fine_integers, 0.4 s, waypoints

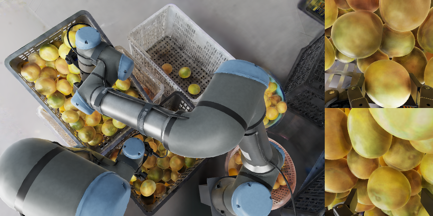R 476 210 426, -16 19 -97, 63 -73 -25, 87. L 133 72 244, -24 9 -97, -64 -77 8, 58. Camera 93 5 1332, 30 -9 -95, -10 -99 6
47617,21010,42630,-27225,-10121,1223,8705,13266,7156,24376,-29227,10703,4021,5813

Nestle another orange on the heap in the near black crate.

47258,21208,41250,-27250,-10102,1228,8744,13294,7175,23014,-29238,10676,4024,1789
